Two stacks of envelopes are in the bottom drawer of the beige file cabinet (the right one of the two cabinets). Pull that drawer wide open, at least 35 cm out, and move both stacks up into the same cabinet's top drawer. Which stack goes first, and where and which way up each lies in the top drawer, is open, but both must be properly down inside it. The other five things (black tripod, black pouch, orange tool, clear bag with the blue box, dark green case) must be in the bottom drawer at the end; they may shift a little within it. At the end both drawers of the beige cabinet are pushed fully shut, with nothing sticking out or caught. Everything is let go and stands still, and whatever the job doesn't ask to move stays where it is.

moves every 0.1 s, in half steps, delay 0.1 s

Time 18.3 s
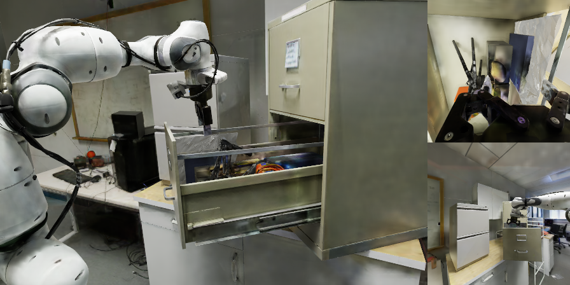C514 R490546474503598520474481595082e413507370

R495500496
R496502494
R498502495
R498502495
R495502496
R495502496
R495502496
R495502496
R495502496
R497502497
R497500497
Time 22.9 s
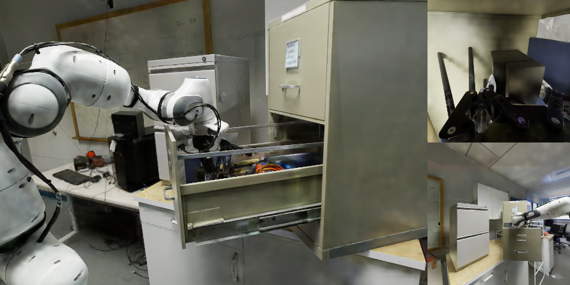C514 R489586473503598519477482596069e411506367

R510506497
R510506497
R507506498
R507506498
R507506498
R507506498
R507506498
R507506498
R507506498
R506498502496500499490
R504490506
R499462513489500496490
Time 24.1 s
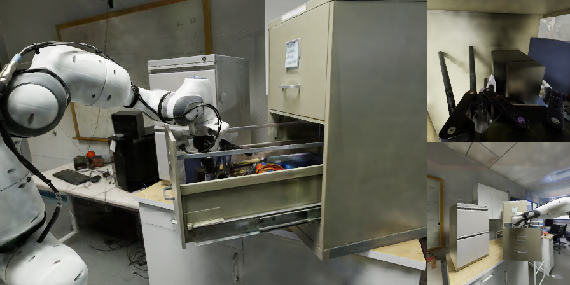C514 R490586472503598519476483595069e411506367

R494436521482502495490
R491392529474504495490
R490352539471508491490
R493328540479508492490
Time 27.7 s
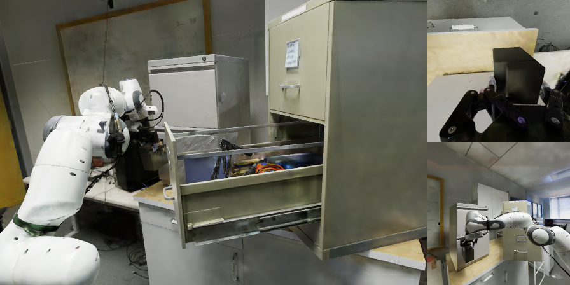C514 R414583563511596525414496552068e411535426

R423602580508490512490
R441604559504492512490
R454602542499494513490
R465586530498498510490
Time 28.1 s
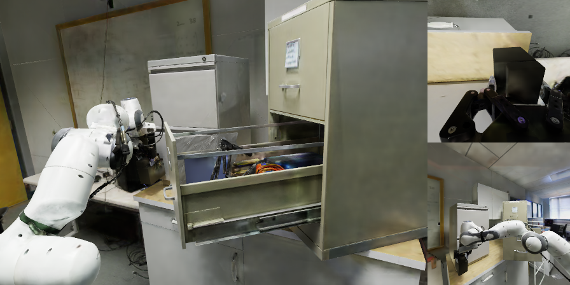C514 R407605571506597525412493547068e410545434

R470570523500500511490
R473542522503500510490
R474524518503500508490
R475508514503500508490
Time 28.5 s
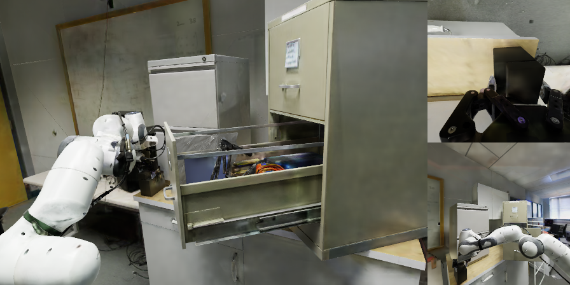C514 R406620573504597523412493546068e410551437

R471514508502500507490
R471514508502502507490
R471514508502502507490
R471512508502502507490
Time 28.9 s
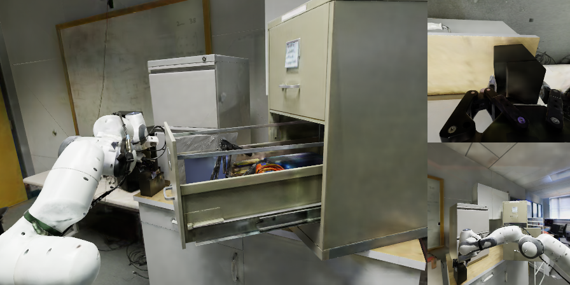C514 R406620574504597523411493546067e411552437

R469512508502502507490
R469512508502502507490
R469512508502502507490
R470512506502502507490
R470512506502502507490
R484506503502502507490
R500500500502502507490
R498500499500502506514
R494500498499502508507
R488500498500500506507
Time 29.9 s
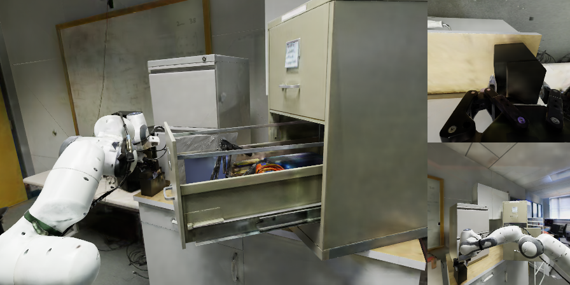C514 R408620574504597524412492546069e411552437

R484500498500500506500
R481496499500500506500
R479496499500502506500
R481494499500502506500
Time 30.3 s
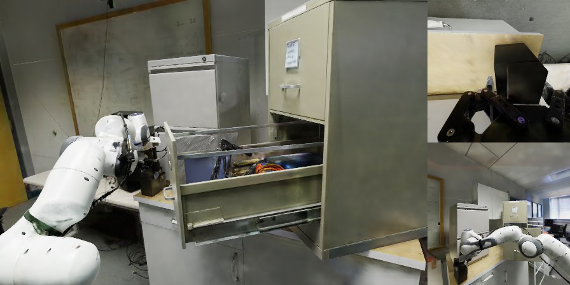C514 R409621574504597524412492546074e412552437

R485494499
R487494499
R491494501
R494494500
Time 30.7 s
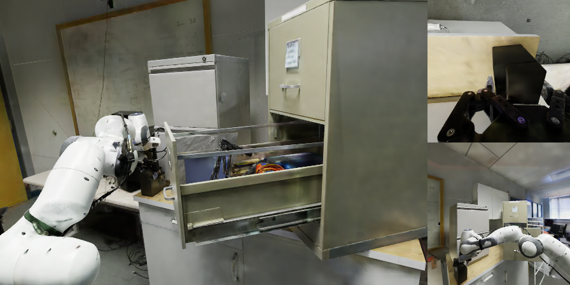C514 R407621574502597524412490547074e412552437

R484494503
R475494503
R480476501503500499500
R490456498505502498500
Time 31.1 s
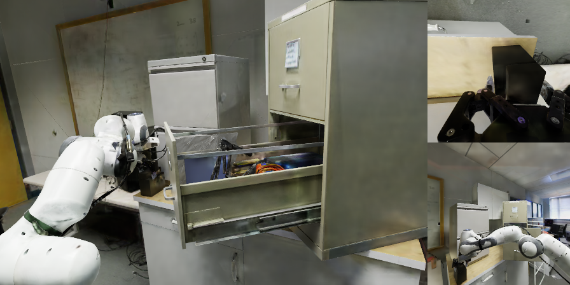C514 R405620574501597524412490546074e411551437

R519418488506504496500
R543384476507506494500
R577360454505510491500
R603356430500514489500
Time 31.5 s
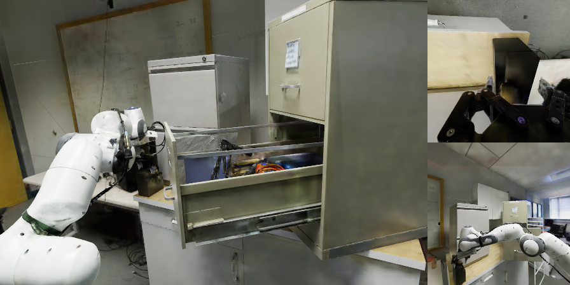C514 R406609575502596528412489545074e411547435

R622368409496518488500
R628380399494520487500
R631394391492522486500
R631402387492524488500
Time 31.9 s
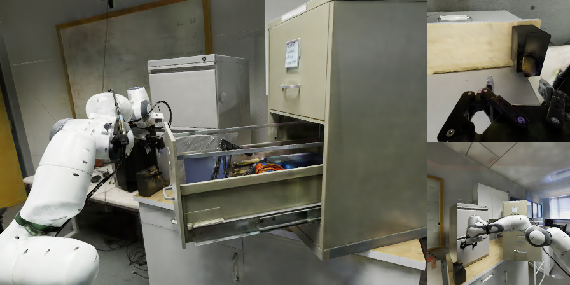C514 R422587566510595530415492552074e414535426

R629408384492526488500
R630412382493526491500
R629414380495528492500
R629416380495530492500
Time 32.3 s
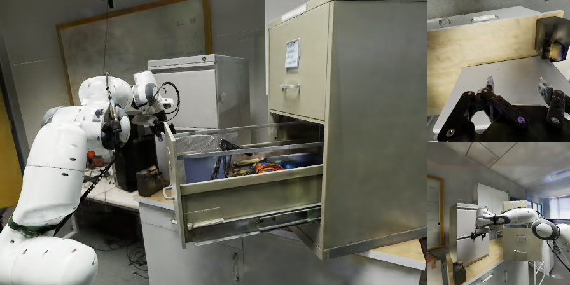C514 R442571552518595527421498561074e417525416

R628418377497532492500
R623420378497532492500
R624424376498534493500
R622426375500534494500
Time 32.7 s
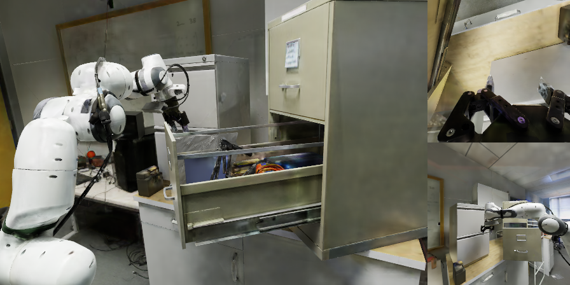C514 R462556537525594523430501572074e418519406

R623430373501536492500
R624434371500538494500
R625444368500538494500
R627452368501540496500
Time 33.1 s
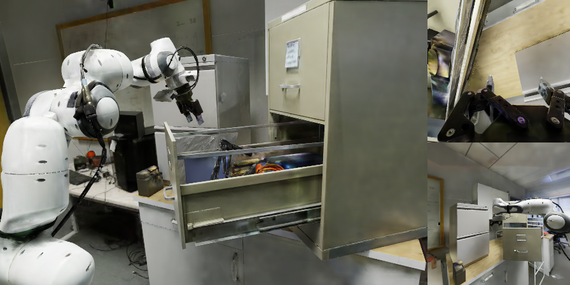C514 R482544519531593521442501582074e419514397

R630468365501540498500
R631480364500542500500
R629504367498542506500
R627522375496540511500
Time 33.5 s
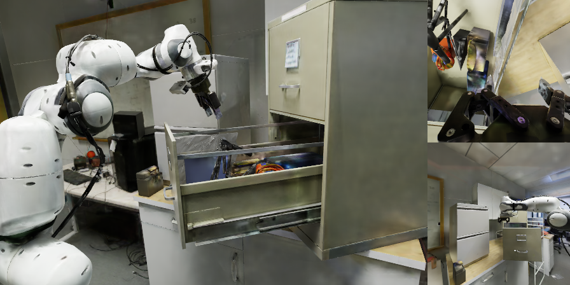C514 R502538500536592516458501591074e421512390

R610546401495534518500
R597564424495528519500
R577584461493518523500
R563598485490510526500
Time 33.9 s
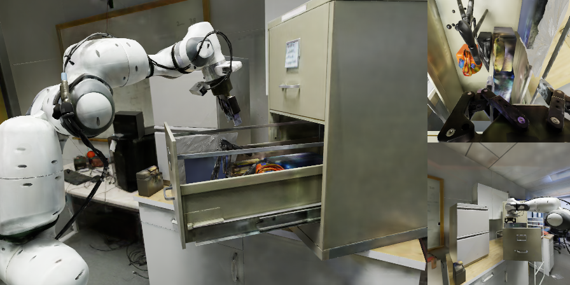C514 R519543484530595509474499597074e425513388

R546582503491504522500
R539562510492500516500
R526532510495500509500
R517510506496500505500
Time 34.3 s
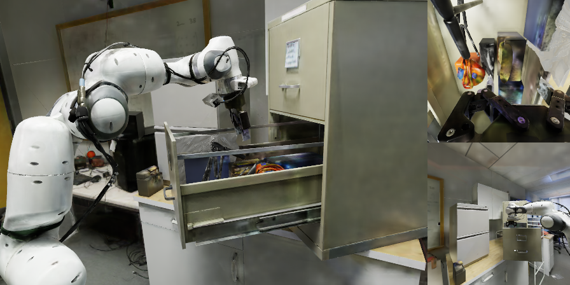C514 R525556483519598506477499597074e431516393

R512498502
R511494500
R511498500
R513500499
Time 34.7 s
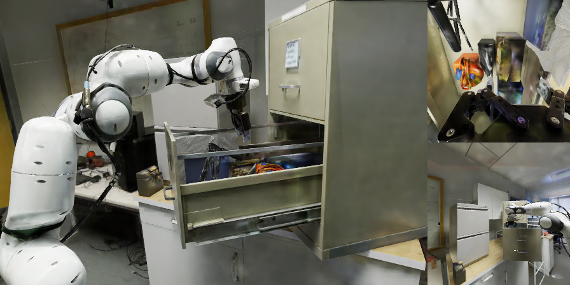C514 R525556483518598505477499597074e432517394

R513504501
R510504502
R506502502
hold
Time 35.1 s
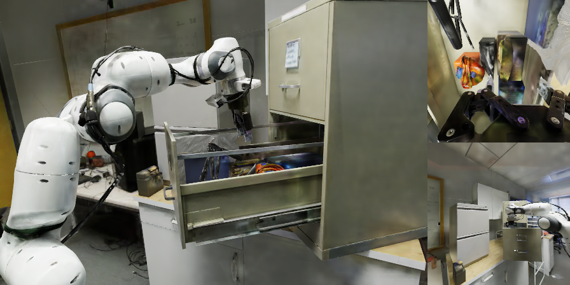C514 R527557483518598504477500597074e434518396

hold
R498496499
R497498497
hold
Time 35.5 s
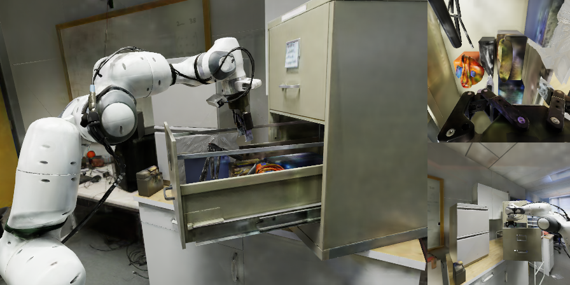C514 R527557484518598504477500597074e434518396

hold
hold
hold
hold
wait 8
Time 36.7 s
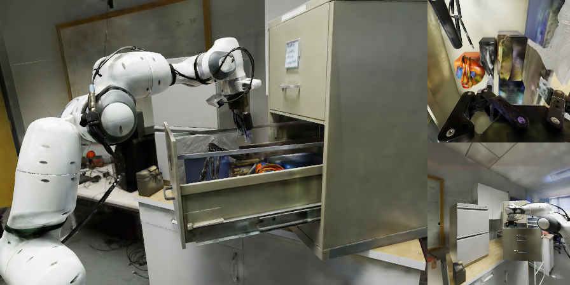C514 R527557483517598504477500597074e434518396

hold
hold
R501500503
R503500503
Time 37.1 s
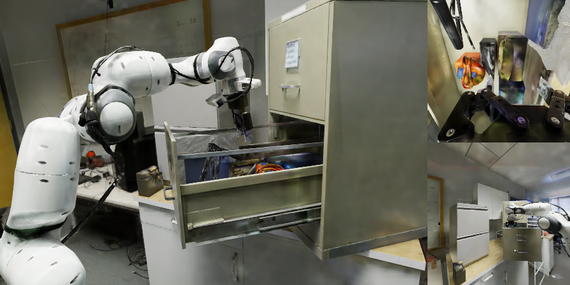C514 R526557483517598504477500597074e434518396

R502510505
R502518505
R506542507493500506500
R508562507489498511500
R513584511484498520500
R516602515482498525500
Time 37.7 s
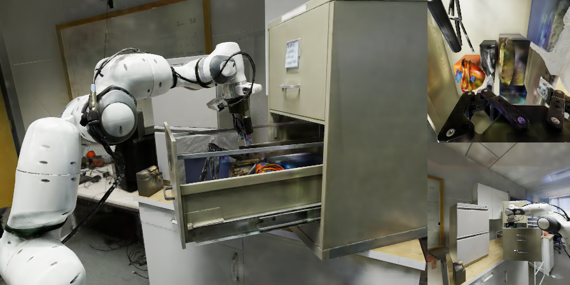C514 R526562483515599501477502597074e435519397

R519596518486500520500
R521584519493500512500
R515560516497500507500
R509542516
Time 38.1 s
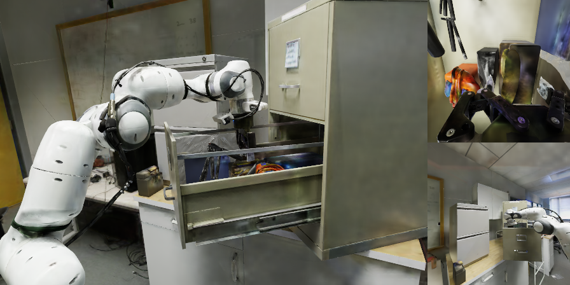C514 R527577483506600493476508597074e440524402

R508534514
R508540514
R506540513
R506536513
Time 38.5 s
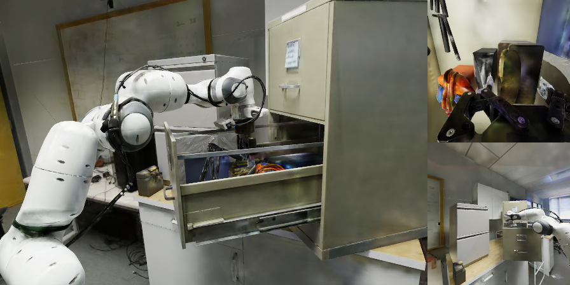C514 R527582484505600493476508597074e440525403

R505524510
R505516510
R503508510502502501460
R503504510502502501460
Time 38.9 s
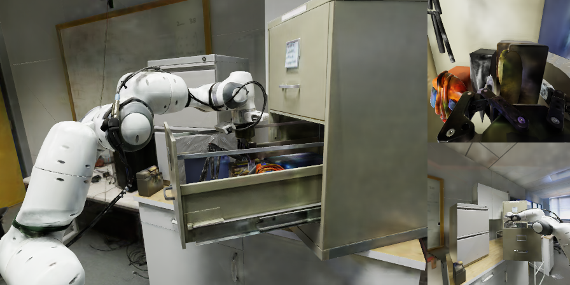C514 R528585484505600493475508597073e440525403

R503504510502502501460
R503504508502502501460
R504506506502502501460
R504506506502502501460
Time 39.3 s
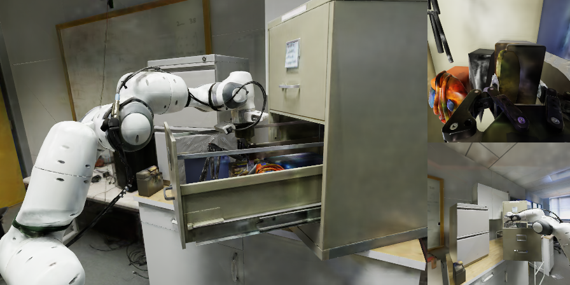C514 R527585484505600493475508597060e440525403

R504506506502502501460
R504506506
R504506506
R504506506
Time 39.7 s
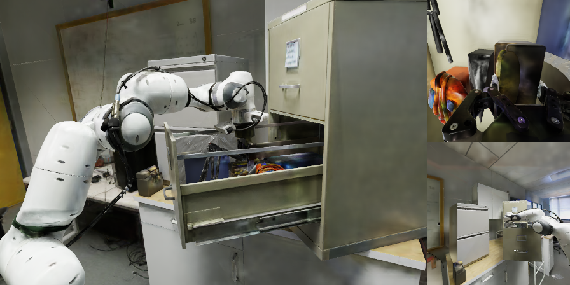C514 R527585484504600494475507597060e440525403

R505504504
R505504504
R505504504
R505504504
R505504504
R505504504
R505504504
R505504504
R505504504
R505496504
R502486505503500499490
R499456504510500497490
R495428502514500497490
R484382496515500489490
